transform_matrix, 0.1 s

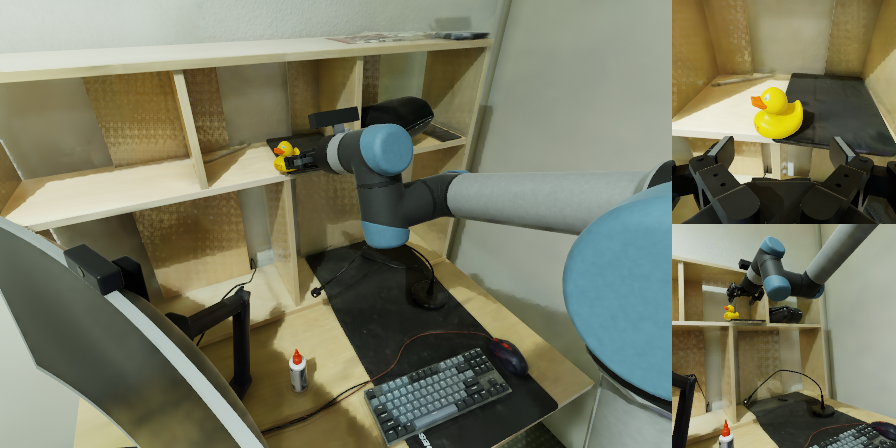R 728 139 567, 92 6 -38, 7 -100 -1, 85. Camera 68 422 867, 73 -39 -55, -47 -88 0
matrix: 0.376 0.065 0.924 0.728 0.018 -0.998 0.063 0.139 0.927 -0.007 -0.376 0.567; gripper: 0.085

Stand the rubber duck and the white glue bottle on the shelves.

matrix: 0.372 0.063 0.926 0.782 0.017 -0.998 0.061 0.149 0.928 -0.007 -0.373 0.545
